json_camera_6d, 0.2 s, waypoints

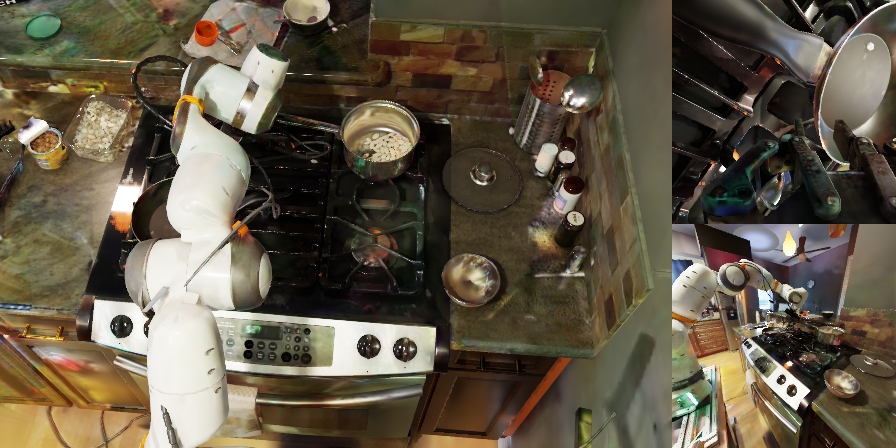R -263 -99 1509, -42 67 62, -71 19 -68, 34. Camera 1551, -1 -53 -85
{"arm": {"position": [-0.263, -0.099, 1.509], "rotation": [0.571, 0.721, -0.392, -0.707, 0.190, -0.681], "gripper": 0.034}}

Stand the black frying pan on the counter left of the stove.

{"arm": {"position": [-0.275, -0.067, 1.526], "rotation": [0.607, 0.699, -0.378, -0.686, 0.222, -0.693], "gripper": 0.034}}
